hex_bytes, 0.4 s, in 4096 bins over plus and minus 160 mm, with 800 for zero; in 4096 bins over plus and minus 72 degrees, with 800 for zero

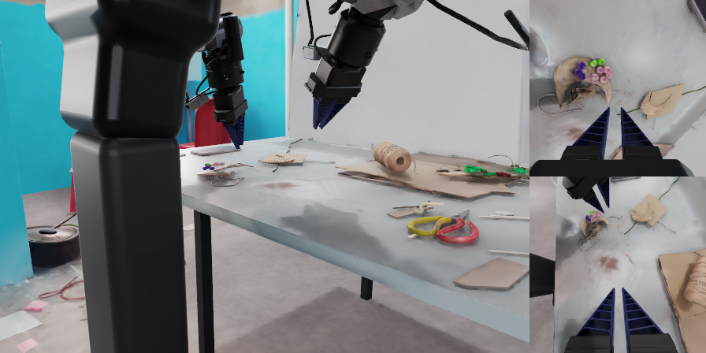R 114 100 939, -32 81 49, 83 0 55, 15. L -68 172 1141, 11 97 23, 31 -26 92, 23. Camera 248, 0 22 98, 100 0 0

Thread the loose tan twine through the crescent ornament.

800800800800800800DC181584778F7FF801801C63
